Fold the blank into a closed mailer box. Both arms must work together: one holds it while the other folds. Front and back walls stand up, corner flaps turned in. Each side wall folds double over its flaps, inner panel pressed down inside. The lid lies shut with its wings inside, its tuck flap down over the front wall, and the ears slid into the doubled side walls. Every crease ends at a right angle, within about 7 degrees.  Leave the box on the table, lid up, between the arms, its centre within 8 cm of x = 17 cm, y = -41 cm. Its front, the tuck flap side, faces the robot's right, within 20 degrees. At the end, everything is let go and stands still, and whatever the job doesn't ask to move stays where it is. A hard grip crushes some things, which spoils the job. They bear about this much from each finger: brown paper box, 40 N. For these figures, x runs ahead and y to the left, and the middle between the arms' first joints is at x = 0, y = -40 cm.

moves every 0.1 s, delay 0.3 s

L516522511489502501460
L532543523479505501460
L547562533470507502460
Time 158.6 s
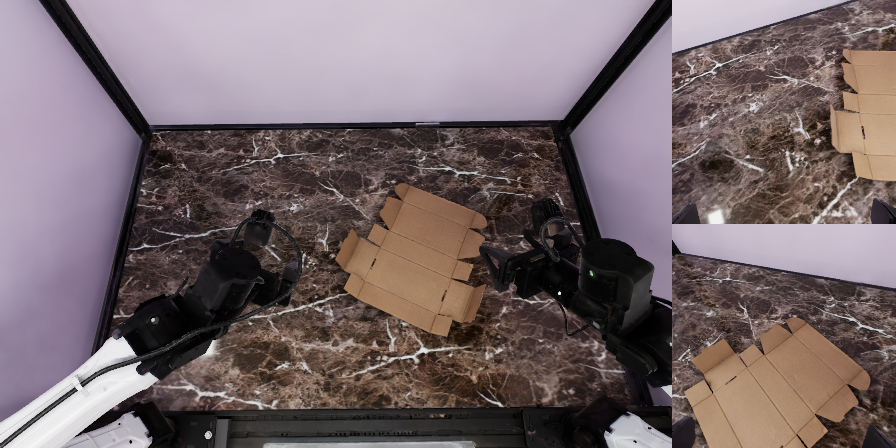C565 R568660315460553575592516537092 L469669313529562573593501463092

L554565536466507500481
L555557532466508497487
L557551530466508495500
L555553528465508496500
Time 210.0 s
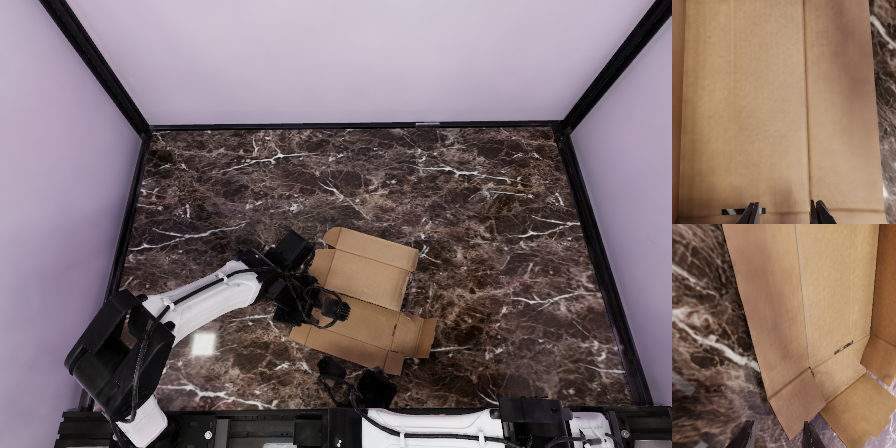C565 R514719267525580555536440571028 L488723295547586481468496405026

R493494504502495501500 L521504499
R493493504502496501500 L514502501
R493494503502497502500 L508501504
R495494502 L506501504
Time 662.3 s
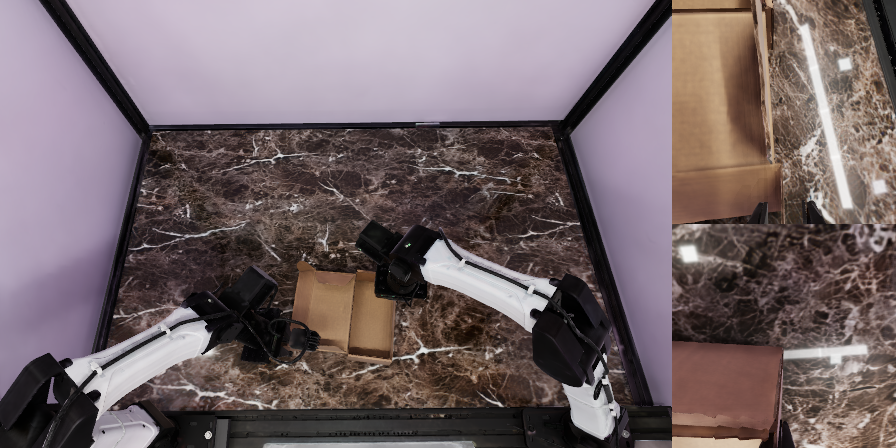C565 R529720309501600498599499486002 L473718278551584483482492402017

L499501500500500501505
hold
hold
hold
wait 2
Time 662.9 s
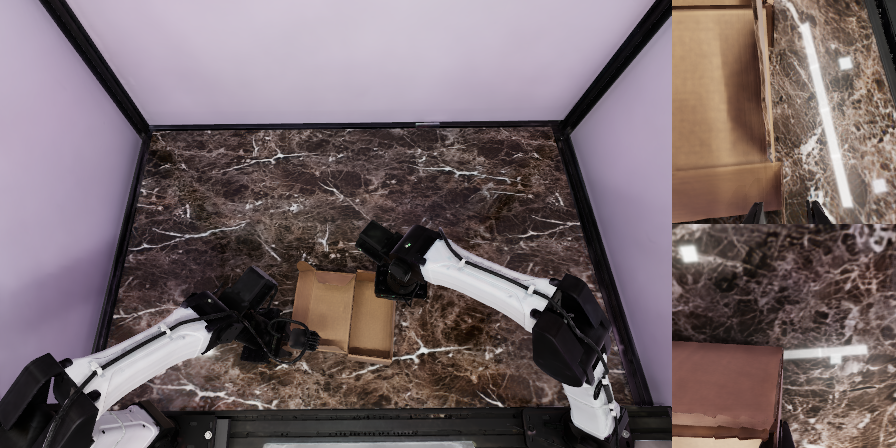C565 R529720309501600498599499486002 L473718279551585484482492402021

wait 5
L500500500501499500500
L500501500503497499500
L500500499505495499500
L501499499507494498500
L505495502507496497484
L507494505507497497484
L507496506505498497490
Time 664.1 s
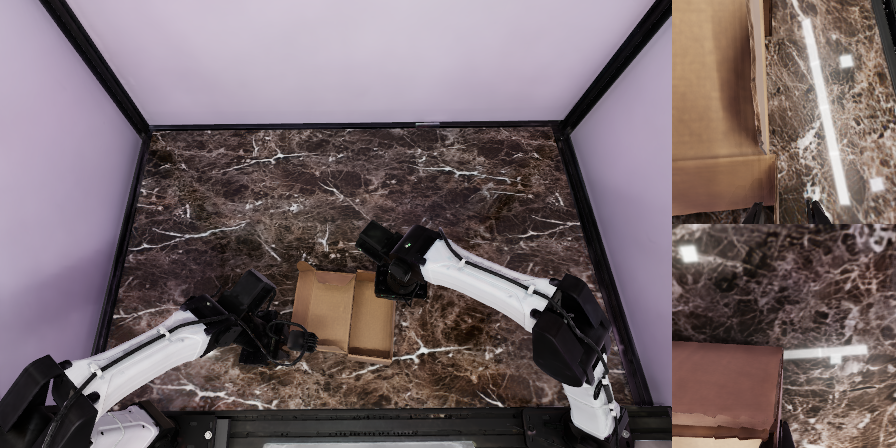C565 R529720309501600498599499486002 L471720277550586486485492401021

L505497503503499498500
L505497502502500498500
L505496501502500498500
L505497501502500498500
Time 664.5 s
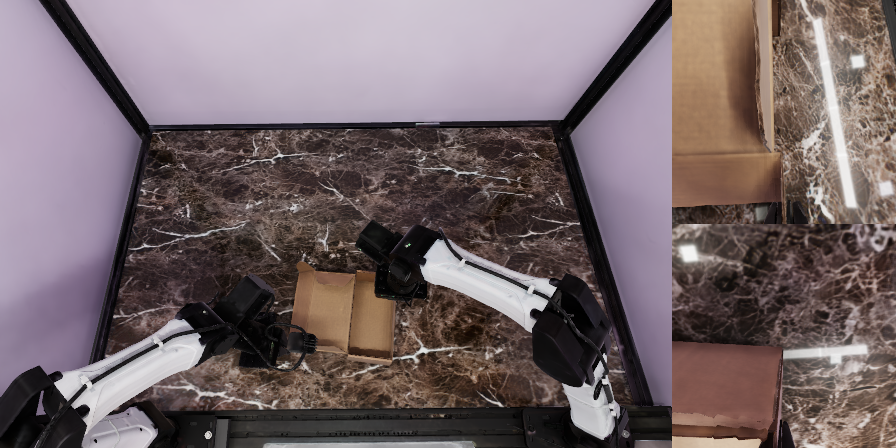C565 R529720308501600498599499486002 L472719278550586491488496401002

L504497501502500497500
L503497501
L501499501
hold
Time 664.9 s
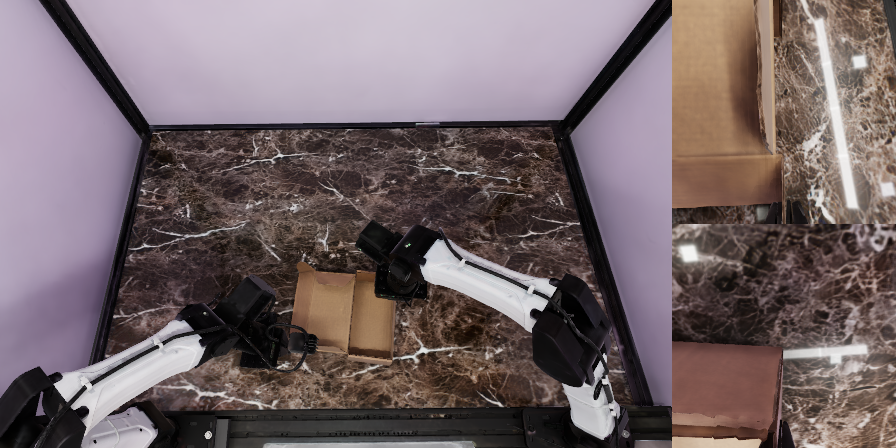C565 R529720308501600498599499486002 L473719278551585492488498401001

hold
hold
hold
hold
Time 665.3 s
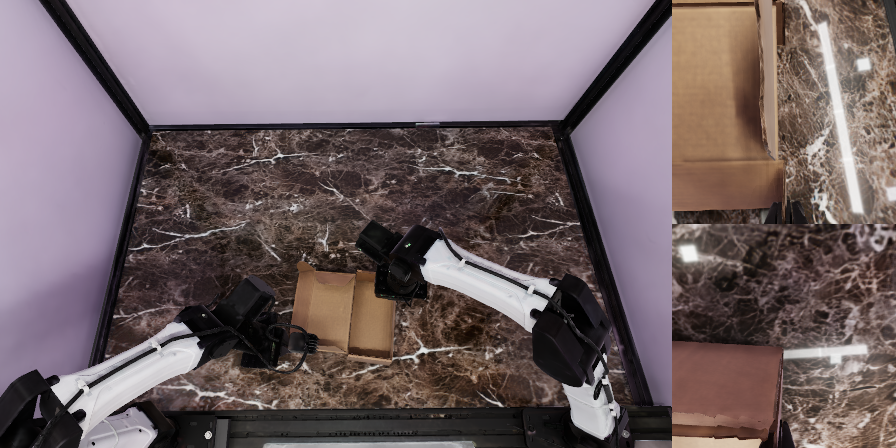C565 R529720308501600498599499486002 L473718279552585493488499401001

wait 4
L500500499499501500506
L500500499499501501506
L500500499500501501505
hold
hold
hold
